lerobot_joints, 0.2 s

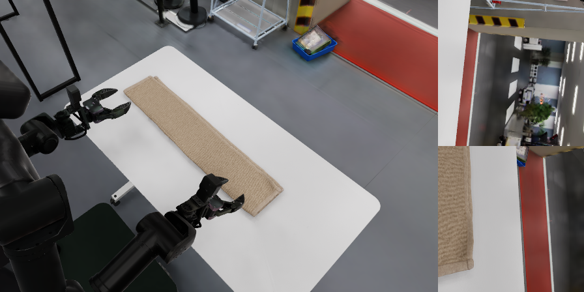R joints 14 -16 -7 -119 -23 39 -3, 499 -309 115, 88 2 -47, 0 -100 -6, 68. L joints 23 2 4 -109 10 -3 -7, 475 243 148, 99 -5 -9, -4 -99 12, 96. Camera 66 -680 1168, 40 41 -82, 72 -69 0
{"right_j1.pos": 13.8, "right_j2.pos": -15.9, "right_j3.pos": -7.1, "right_j4.pos": -119.3, "right_j5.pos": -23.4, "right_j6.pos": 38.7, "right_j7.pos": -3.0, "right_grip.pos": 71, "left_j1.pos": 22.8, "left_j2.pos": 2.1, "left_j3.pos": 4.3, "left_j4.pos": -109.1, "left_j5.pos": 9.8, "left_j6.pos": -3.0, "left_j7.pos": -6.7, "left_grip.pos": 100}

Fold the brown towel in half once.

{"right_j1.pos": 2.8, "right_j2.pos": -22.0, "right_j3.pos": -8.5, "right_j4.pos": -110.5, "right_j5.pos": -28.4, "right_j6.pos": 50.7, "right_j7.pos": -2.0, "right_grip.pos": 54, "left_j1.pos": 22.8, "left_j2.pos": 2.1, "left_j3.pos": 4.3, "left_j4.pos": -109.1, "left_j5.pos": 9.8, "left_j6.pos": -3.0, "left_j7.pos": -6.7, "left_grip.pos": 100}
